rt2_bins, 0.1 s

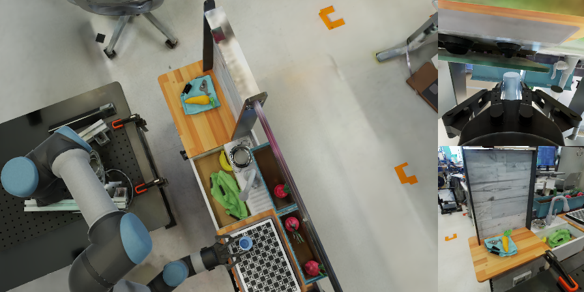R 573 -443 101, 100 3 2, -3 99 -12, 40. Camera 533 -297 1481, 6 17 -98, 94 -33 0

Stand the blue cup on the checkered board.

0 126 123 128 133 128 123 254
